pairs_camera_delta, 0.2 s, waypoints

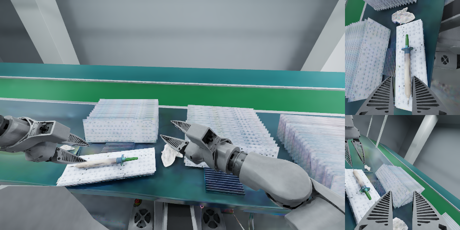R -11 55 501, -65 -22 73, 58 -76 29, 54. L -330 139 514, 24 45 86, 13 86 -49, 49. Base. Camera 568, 0 -81 -59

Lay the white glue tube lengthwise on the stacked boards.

R: position x=+0 y=+0 z=+0 grip=+2 | L: position x=-1 y=-8 z=-12 rotation rx=-0.3 ry=+0.0 rz=+0.0 grip=+1 | base forward=+0 left=+0 turn_left=+0.0
